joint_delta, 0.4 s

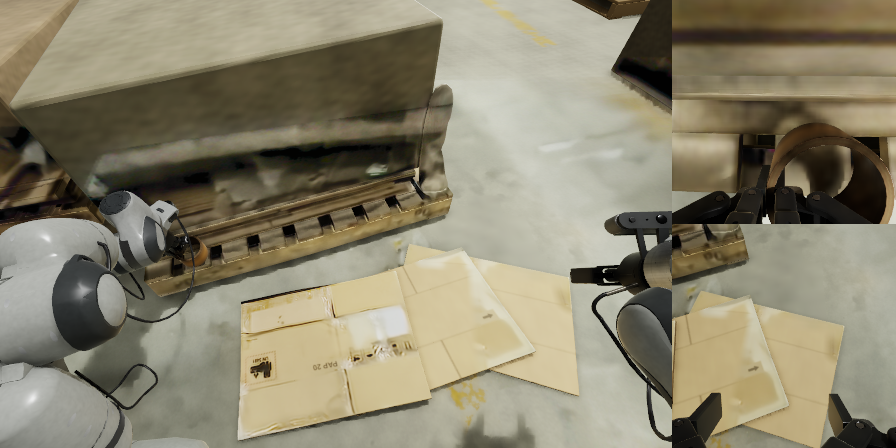R joints -4 -62 -6 -160 -3 127 -8, 356 -444 406, 49 -3 -87, -1 -100 3, 88. L joints 7 11 13 -129 -5 157 3, 575 605 172, 28 10 -95, 35 -94 0, 8. Camera -15 7 1012, 64 9 -76, 5 -100 -7

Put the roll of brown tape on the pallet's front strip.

L505520495513488507510492
